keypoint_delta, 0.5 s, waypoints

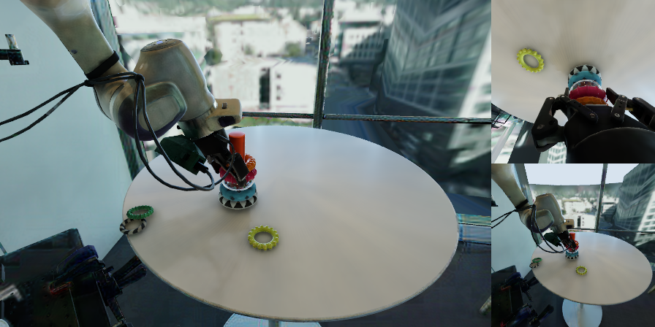R -46 342 567, 28 93 26, -69 0 73, 88. Camera 420, -1 47 88, 100 3 0

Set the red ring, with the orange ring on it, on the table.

R502503501501500501501499501
